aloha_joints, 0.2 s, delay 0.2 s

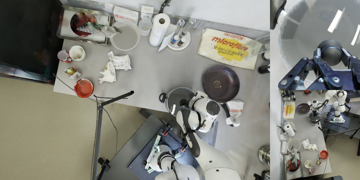R joints 59 -3 -36 -147 -3 145 -34, 412 177 145, 0 1 -100, -86 51 1, 46. Camera 212 496 1090, 3 3 -100, 66 -75 0
[1.028, -0.057, -0.637, -2.562, -0.057, 2.529, -0.596, 0.53]

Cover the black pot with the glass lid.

[1.028, -0.057, -0.638, -2.562, -0.051, 2.531, -0.605, 0.14]
